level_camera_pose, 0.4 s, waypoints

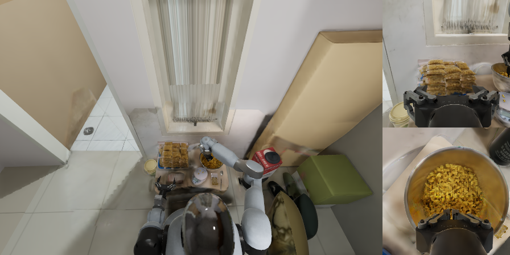R 126 1229 657, 10 99 7, 66 -1 -75, 6. L -189 1128 477, 11 29 95, 99 2 -12, 102. Camera 1312, -1 77 64, 100 2 0
R532807414510599507566499425006 L453782369511529595599502488102

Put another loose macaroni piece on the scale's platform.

R531803414509599508566500425003
